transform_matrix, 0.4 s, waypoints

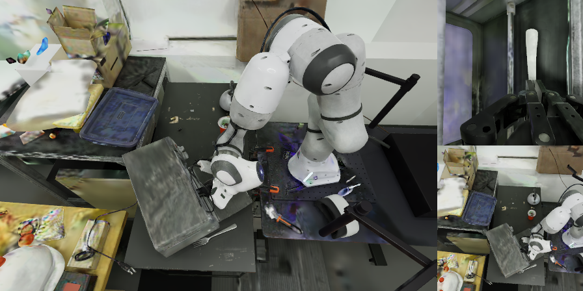R 498 163 74, 75 2 -66, -62 -35 -70, 8. Camera 369 496 950, 2 -56 -83, -100 -3 0
matrix: 0.246 -0.617 0.748 0.498 -0.936 -0.352 0.018 0.163 0.252 -0.704 -0.664 0.074; gripper: 0.008

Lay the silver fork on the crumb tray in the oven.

matrix: 0.251 -0.628 0.737 0.503 -0.934 -0.356 0.014 0.166 0.253 -0.692 -0.676 0.063; gripper: 0.023
